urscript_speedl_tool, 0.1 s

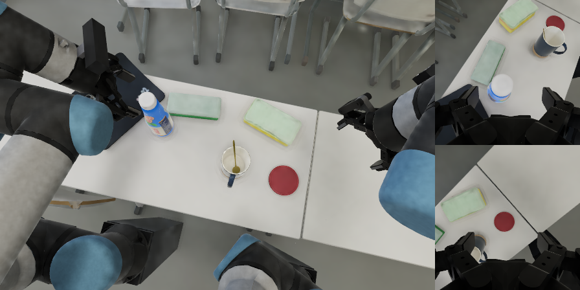R 268 484 123, 1 100 2, 58 1 -82, 85. L -179 552 251, 50 86 0, 24 -13 -96, 85. Camera 810, 1 97 25, 100 -1 0

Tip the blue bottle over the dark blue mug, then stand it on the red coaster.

speedl(in_tool([0.000, 0.000, 0.000, 0.00, 0.00, 0.00]), a=5) # right
rq_move(0) # right
speedl(in_tool([-0.015, -0.012, -0.009, 0.08, 0.27, 0.24]), a=5) # left
rq_move(0) # left
